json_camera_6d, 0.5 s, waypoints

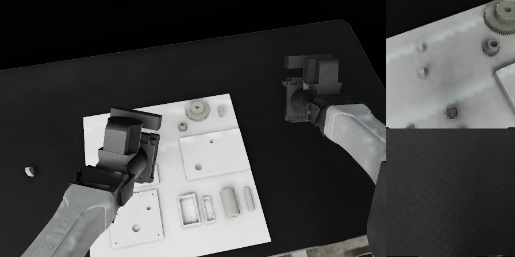R 241 -39 844, -5 -22 97, 100 -6 4, 10. L -111 83 755, 14 -21 97, 98 19 -10, 28. Camera 763, 0 -46 -89
{"right": {"position": [0.241, -0.039, 0.844], "rotation": [-0.048, -0.975, -0.219, 0.998, -0.058, 0.040], "gripper": 0.010}, "left": {"position": [-0.111, 0.083, 0.755], "rotation": [0.166, -0.960, -0.226, 0.977, 0.192, -0.097], "gripper": 0.028}}

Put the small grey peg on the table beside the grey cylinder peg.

{"right": {"position": [0.241, -0.041, 0.843], "rotation": [-0.049, -0.974, -0.221, 0.998, -0.057, 0.027], "gripper": 0.000}, "left": {"position": [-0.110, 0.082, 0.754], "rotation": [0.156, -0.962, -0.226, 0.979, 0.181, -0.095], "gripper": 0.028}}
